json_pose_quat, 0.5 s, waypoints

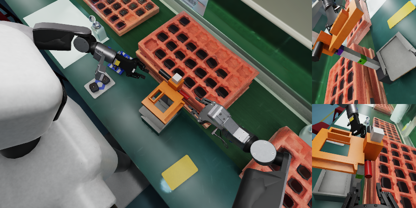R 394 -125 245, 2 91 -41, 96 9 26, 32. L 359 127 176, 46 -79 -40, -62 4 -78, 25. Camera 142 -195 851, 23 26 -94, 75 -66 0
{"right": {"position": [0.394, -0.125, 0.245], "rotation": [0.319, -0.512, -0.666, -0.438], "gripper": 0.032}, "left": {"position": [0.359, 0.127, 0.176], "rotation": [0.006, 0.425, -0.722, 0.546], "gripper": 0.025}}

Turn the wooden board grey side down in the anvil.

{"right": {"rotation": [0.319, -0.513, -0.666, -0.438]}, "left": {"position": [0.278, 0.091, 0.090], "rotation": [-0.133, 0.242, -0.704, 0.654], "gripper": 0.024}}
